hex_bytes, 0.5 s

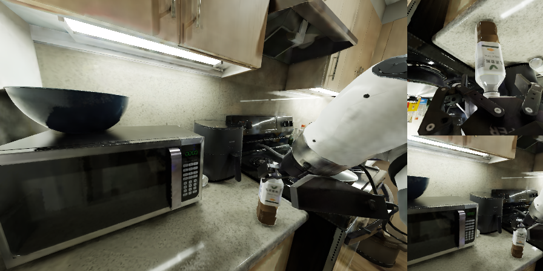R 240 209 354, 8 75 66, -99 1 12, 88. Camera 383, 1 21 98, 100 -5 0

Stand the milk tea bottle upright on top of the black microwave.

7FE803913800800800010
